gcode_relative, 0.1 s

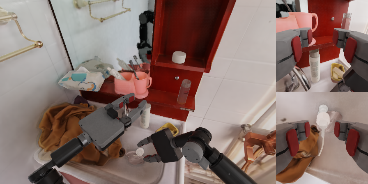R 464 -40 -297, 27 49 -83, -78 -40 -49, 68. L 530 -10 57, 73 -68 0, -68 -73 -4, 60. Base. Camera 75 -1 475, 78 -1 -63, -1 -100 0

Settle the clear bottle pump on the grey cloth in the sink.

T1 G91 G1 X1.4 Y-0.6 Z-1.7 A-0.1 B0.0 C-0.1 S70.6
T2 G91 G1 X0.0 Y0.0 Z0.0 A0.0 B0.0 C0.0 S64.8
